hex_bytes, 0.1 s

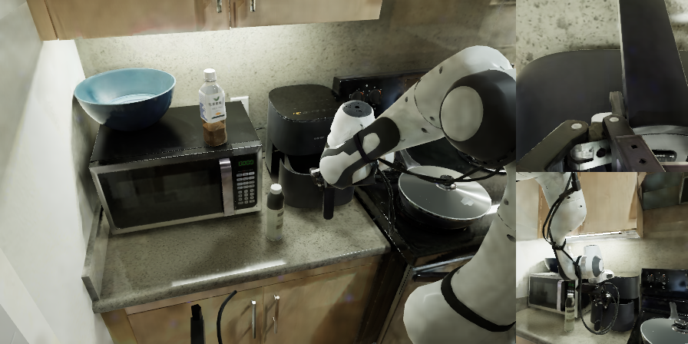R 220 686 860, -4 95 32, -99 0 -12, 35. Camera 770, 0 59 81, 100 0 0

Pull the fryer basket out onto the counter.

85B7F27DE7FD8067EFFFF
